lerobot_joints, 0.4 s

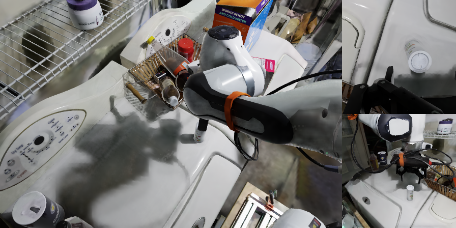R joints -7 -22 -28 -141 -12 121 -49, 349 -253 129, 0 0 -100, -40 92 0, 83. Camera 175 163 790, 34 -46 -82, -79 -61 1
{"j1.pos": -6.8, "j2.pos": -21.9, "j3.pos": -27.6, "j4.pos": -141.0, "j5.pos": -11.8, "j6.pos": 121.1, "j7.pos": -49.2, "grip.pos": 100}

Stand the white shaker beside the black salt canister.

{"j1.pos": -6.7, "j2.pos": -19.8, "j3.pos": -28.3, "j4.pos": -143.6, "j5.pos": -11.5, "j6.pos": 125.7, "j7.pos": -49.4, "grip.pos": 100}
